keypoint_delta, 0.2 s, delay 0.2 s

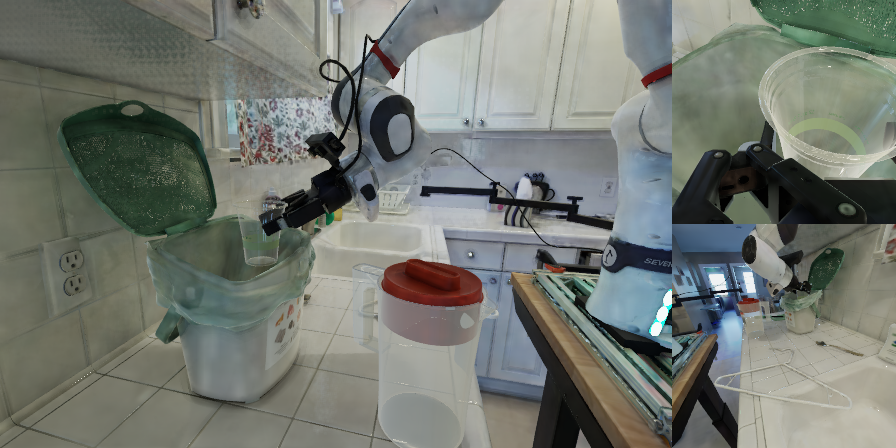R -129 134 572, -86 43 -27, -30 0 96, 81. Camera 370, 0 22 97, 100 -1 0

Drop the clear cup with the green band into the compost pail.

R516502506501497491496498507
